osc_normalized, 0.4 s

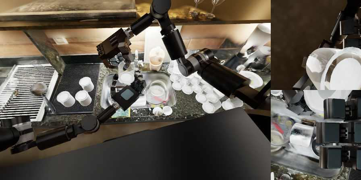R 474 -59 308, -12 -42 -90, -52 -74 42, 0, tips -115 -75 121, -83 -78 106, -55 -88 105, -34 -107 99. L 432 -60 301, 11 3 99, -10 -99 4, 56, tips -109 52 140, -132 141 131, -95 146 133, -65 156 127. Base. Head -14 57. Camera 40 -17 767, 53 -13 -84, -24 -97 0

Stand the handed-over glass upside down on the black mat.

[0.001, 0.000, 0.002, 0.000, 0.000, 0.000, 1.00, 0.000, 0.000, 0.000, 0.000, 0.000, 0.000, 0.000, 0.000, 0.000, 0.000, 0.000, 0.000, 0.005, -0.005, 0.002, -0.002, 0.007, 0.001, 0.05, 0.000, 0.000, 0.000, 0.000, 0.000, 0.000, 0.000, 0.000, 0.000, -0.007, 0.010, 0.002, 0.000, 0.000, 0.000, 0.000, 0.000]
